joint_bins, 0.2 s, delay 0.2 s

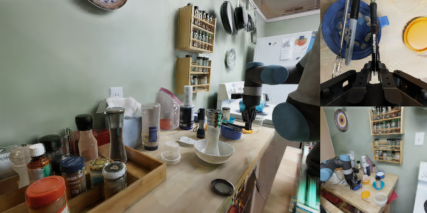R joints -226 -102 147 -135 -90 -38, 297 -113 68, 0 0 -100, -13 -99 0, 10. Camera 95 736 311, 67 -72 -19, -73 -69 1

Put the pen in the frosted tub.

127 117 116 155 128 131 0
